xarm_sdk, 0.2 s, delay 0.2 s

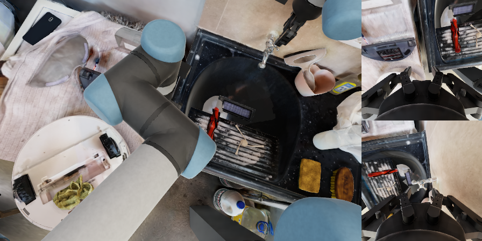R 700 -358 419, 5 -8 -100, 86 -50 9, 60. L 491 16 329, -13 5 -99, -49 -87 2, 60. Camera 311 17 935, 23 -12 -97, -3 -99 12
right.set_servo_cartesian([699.5, -357.9, 419.2, 175.1, 2.4, 59.4])
right.set_gripper_position(599)
left.set_servo_cartesian([491.3, 15.6, 328.9, 178.9, 7.8, -29.8])
left.set_gripper_position(599)

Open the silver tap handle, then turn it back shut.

right.set_servo_cartesian([699.7, -356.2, 424.0, 174.6, 2.4, 59.6])
right.set_gripper_position(601)
left.set_servo_cartesian([491.4, 15.6, 328.9, 178.8, 7.7, -29.8])
left.set_gripper_position(603)
